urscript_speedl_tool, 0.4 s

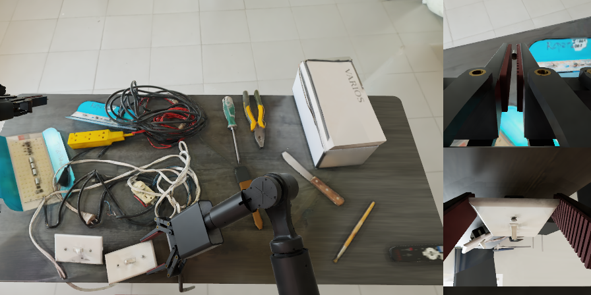R -176 743 82, -71 66 -23, 31 1 -95, 69. L -493 644 469, 21 72 67, 96 -2 -28, 5. Camera 764, 0 89 45, 100 0 0

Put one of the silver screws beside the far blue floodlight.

speedl(in_tool([0.000, 0.000, 0.000, 0.00, 0.00, 0.00]), a=5) # right
rq_move(172) # right
speedl(in_tool([-0.052, -0.079, 0.182, -0.03, 0.13, 0.06]), a=5) # left
rq_move(255) # left
